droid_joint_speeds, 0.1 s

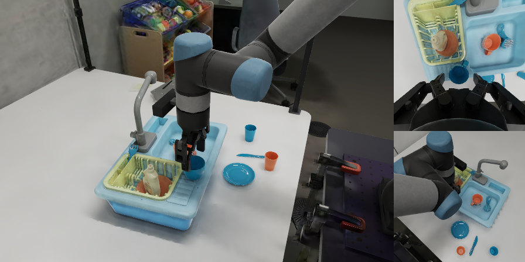R joints -191 -70 122 -142 -90 -8, 502 42 164, 0 0 -100, -4 -100 0, 76. Camera 282 541 642, 31 -75 -59, -92 -39 0

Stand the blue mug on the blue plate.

[0.00, 0.07, 0.02, -0.09, 0.00, 0.00, 0.11]
